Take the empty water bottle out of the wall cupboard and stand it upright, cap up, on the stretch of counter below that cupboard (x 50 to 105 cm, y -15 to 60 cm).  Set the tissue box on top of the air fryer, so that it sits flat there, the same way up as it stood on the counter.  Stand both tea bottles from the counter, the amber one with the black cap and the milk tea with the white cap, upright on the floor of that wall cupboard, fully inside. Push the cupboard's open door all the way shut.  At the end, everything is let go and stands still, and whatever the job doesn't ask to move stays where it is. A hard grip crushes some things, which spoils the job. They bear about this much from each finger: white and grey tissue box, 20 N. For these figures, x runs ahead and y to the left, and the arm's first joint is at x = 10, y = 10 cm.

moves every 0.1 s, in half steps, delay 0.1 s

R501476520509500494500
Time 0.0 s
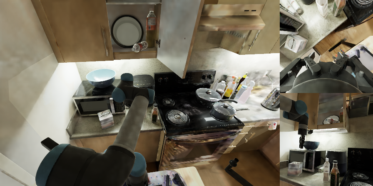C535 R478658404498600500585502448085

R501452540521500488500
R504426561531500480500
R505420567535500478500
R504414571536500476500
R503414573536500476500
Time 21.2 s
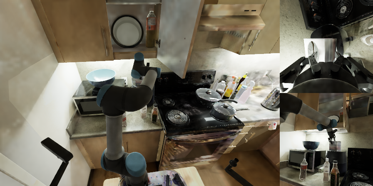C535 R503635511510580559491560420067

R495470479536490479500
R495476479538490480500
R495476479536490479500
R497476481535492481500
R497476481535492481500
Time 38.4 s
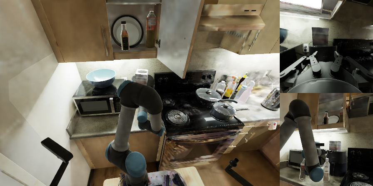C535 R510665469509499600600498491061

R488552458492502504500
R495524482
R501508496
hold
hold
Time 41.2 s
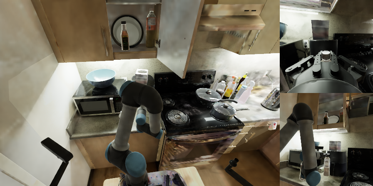C535 R508672469510504599599500490028

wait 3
R501462491
R504428481
R504386473
R504374473
R502364480
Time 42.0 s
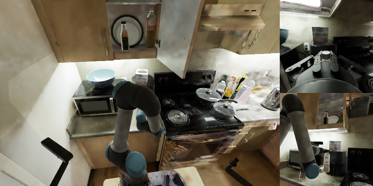C535 R509659466510504599599500490028

R503364485
R499364494
R497362500
R492362509
R488362514
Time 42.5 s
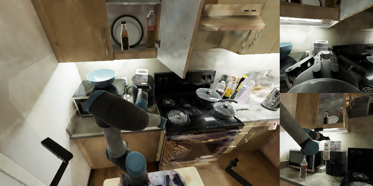C535 R509629464510504599599500490028

R484364520
R480366525
R478366528
R475366529
R474366531
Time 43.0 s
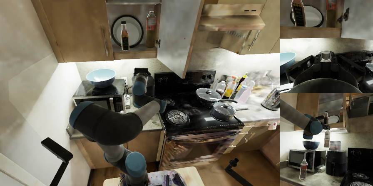C535 R505599469510504599599500490028

R473368532
R473368532
R474370533
R474370533
R476370534
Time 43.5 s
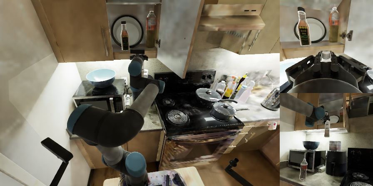C535 R499570476510504599599500490028

R474372533
R475372536
R476372537
R479372537
R486372537
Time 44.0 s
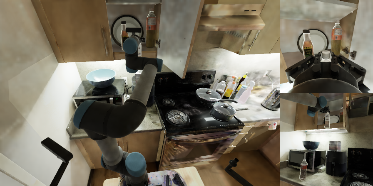C535 R493540484510504599599500490028

R491374540
R501388554
R505404567
R507438563
R503460551
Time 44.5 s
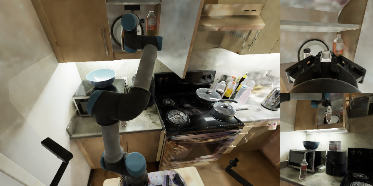C535 R493515495510504599599500490028

R503484538
R503490534
R503500531
R503504531
R501510530
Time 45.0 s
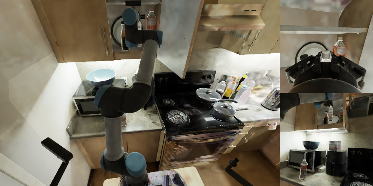C535 R493511503510504599599500490028

R504514529
R502516528
R502514528
R502514528
R504514529
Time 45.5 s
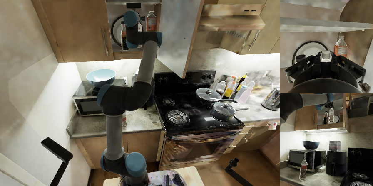C535 R494514510510504599599500490028

R504514529
R502514528
R502514528
R502514528
R501514527
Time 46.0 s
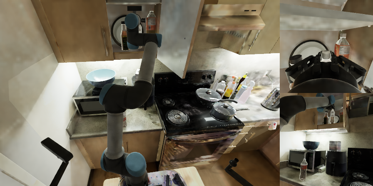C535 R495517515510504599599500490028

R502514526
R501514520
R502514518
R499508512502498501534
R501506508500498500534
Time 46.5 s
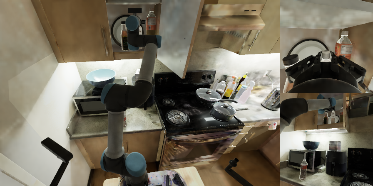C535 R495520519510504599599500490028

R499502504500498500534
R502504504500500500525
R497482473502500501514
R494464445
R482438414516500499500
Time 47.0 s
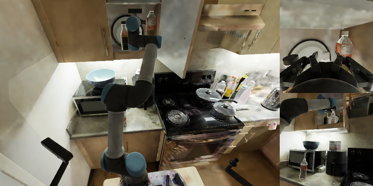C535 R495518518509503600600500491062

R472432410529500496500
R464428409542500495500
R462428410542500495500
R461430412544500496468
R460432414544500496468
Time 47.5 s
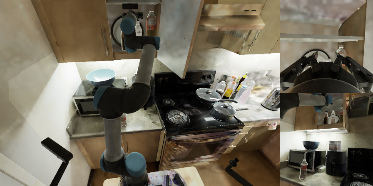C535 R488504498509478597600500490061

R463438420541500497470
R467444428537500496485
R480466455521500498500
R490484479508500499500
R498496496
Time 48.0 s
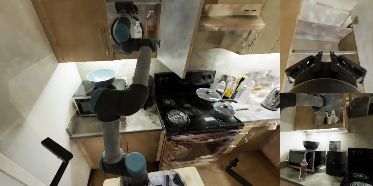C535 R482492484508453588600500490030

R498496496
R499496494
R498498496
hold
hold
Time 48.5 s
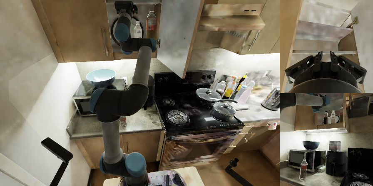C535 R481492484508453588600500490030

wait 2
R507508505
R518532520500504497500
R536568540498506496500
R555610558496510495500
R575650567495512494500
R591684568493514493500
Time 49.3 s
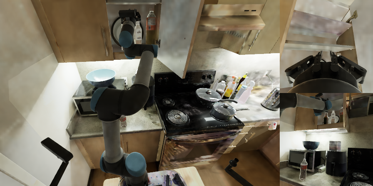C535 R488505490511454588599497486030

R601712561491516492500
R607732545491516492500
R609746522490518490500
R607752497490518490500
R599750469490518490500
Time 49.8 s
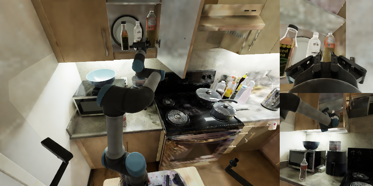C535 R510553499519458589596489474030

R587738446490518490500
R570720427489518492500
R554698416489516492500
R540674411490514493500
R529644413492512494500
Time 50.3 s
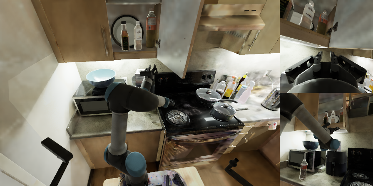C535 R527602484528463588591480463030

R518614422493510495500
R510582441494508498500
R504550463496504499500
R503524485
R502510497
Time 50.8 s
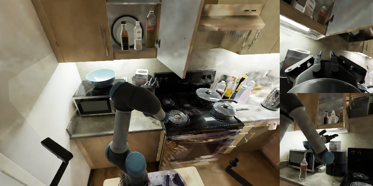C535 R530622470533466588587476458030

R502506501
R502506501
R502506501
R502504501
hold
hold
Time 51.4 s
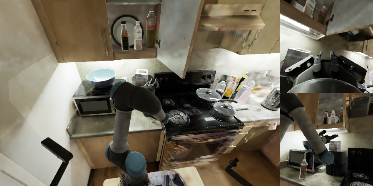C535 R530623469533466588587476458030

hold
R515488506507494490500
R532474510514488480500
R549460514521484470500
R552456517522482469500
R556454517523480467500
R558454518524480466500
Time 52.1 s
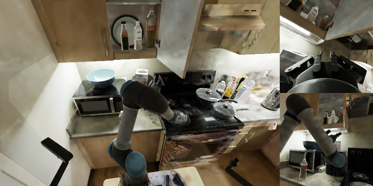C535 R538616472516451586586465463030

R558454518524480466500
R558456518524480466500
R556456517523480467500
R556456517524480468500
R556454517526480467500
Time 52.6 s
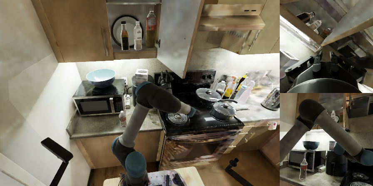C535 R551606476488435575580449469030

R556456517524480466500
R542434513521482470500
R527412507518484474500
R501406498510492485500
R485418494505498493500
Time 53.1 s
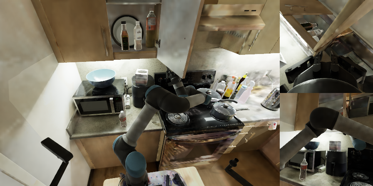C535 R561589479461429559571436470030

R475450490498504499500
R472468488501504496500
R470486487501506496500
R469488485502508497500
R467492484501510496500
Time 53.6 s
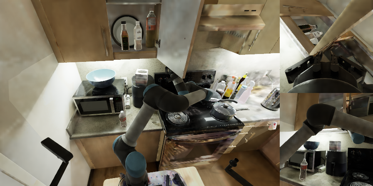C535 R556583477462430561569435468030

R465490483502510494500
R464490485502510494500
R465490488502510494500
R465490488502510494500
R465490488503510492500
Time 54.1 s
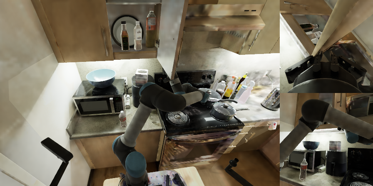C535 R550583474465431564564433462030

R465490488503512492500
R464490489503512492500
R462490491502512494500
R462490491502510494500
R463490494502512494500
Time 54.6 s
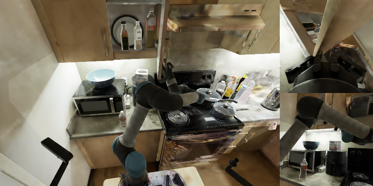C535 R544583473468432566557431456030

R463488494500512493500
R463490496500512493500
R463490496502510494500
R464490499503510492500
R462490498502512494500
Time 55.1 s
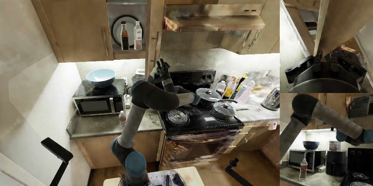C535 R537582472471433569550428452030

R464490499502512494500
R464492499502512494500
R464490502503512492500
R464492502500512493500
R463490504502512494500
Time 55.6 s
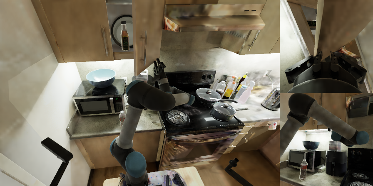C535 R530582473475434571542427447030

R463490504502510494500
R464490506502510494500
R467492506502510494500
R465492508502512494500
R467492509502512494500
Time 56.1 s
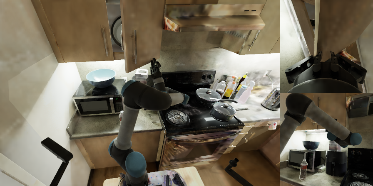C535 R523582475479435573533425443030

R466490510502512494500
R469490510502512494500
R468490512502512494500
R469492513500512493500
R469492513502510494500
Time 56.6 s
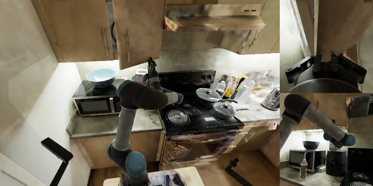C535 R518582479484435575525424440030

R471492514502510494500
R471490514502510494500
R473492518500512493500
R475494519502512494500
R475494519502512494500
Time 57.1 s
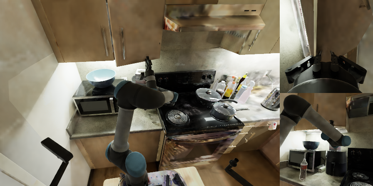C535 R513581482487436576516423438030

R478494521501510496500
R478494521501508496500
R481496523501506496500
R480496525502506497500
R482496526
